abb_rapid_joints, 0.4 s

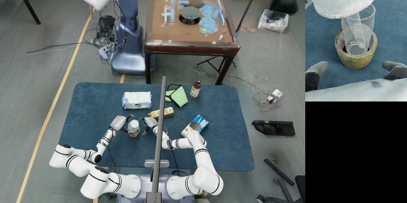R joints 72 -116 17 -61 -30 43 -9, 424 96 46, -20 74 -64, 96 26 1, 96, tips -6 72 143, -9 155 144, -19 82 91, -37 86 78, -52 84 64. L joints -29 -79 -7 -95 83 65 0, 386 151 186, 12 -74 -66, 98 -1 19, 85, tips -38 72 139, -39 146 158, -7 83 92, 3 93 75, 22 93 73. Camera -99 -2 1331, 51 1 -86, 2 -100 0
T_ROB_R: MoveAbsJ [72.4,-115.9,16.8,-60.9,-29.6,42.6,-9.1], vmax, fine, tool0;
T_ROB_R: g_MoveTo 95.9;
T_ROB_R: Set_thumb [-5.9,72.0,143.2];
T_ROB_R: Set_index [-9.2,155.2,144.2];
T_ROB_R: Set_middle [-18.7,81.8,90.6];
T_ROB_R: Set_ring [-37.4,85.8,77.8];
T_ROB_R: Set_little [-51.5,83.6,63.8];
T_ROB_L: MoveAbsJ [-29.3,-78.5,-7.1,-95.3,82.9,64.9,0.0], vmax, fine, tool0;
T_ROB_L: g_MoveTo 85.0;
T_ROB_L: Set_thumb [-37.7,72.2,139.1];
T_ROB_L: Set_index [-39.0,145.8,157.6];
T_ROB_L: Set_middle [-7.3,82.5,92.3];
T_ROB_L: Set_ring [2.7,92.9,74.9];
T_ROB_L: Set_little [21.6,92.6,72.8];

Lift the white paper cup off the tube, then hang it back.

T_ROB_R: MoveAbsJ [73.5,-115.6,15.2,-60.9,-28.9,43.2,-7.6], vmax, fine, tool0;
T_ROB_R: g_MoveTo 93.5;
T_ROB_R: Set_thumb [-5.8,71.8,143.3];
T_ROB_R: Set_index [-9.2,155.4,144.2];
T_ROB_L: MoveAbsJ [-29.6,-79.1,-7.2,-95.3,82.4,64.8,0.5], vmax, fine, tool0;
T_ROB_L: g_MoveTo 56.9;
T_ROB_L: Set_thumb [-33.7,83.4,130.8];
T_ROB_L: Set_index [-33.2,132.8,157.5];
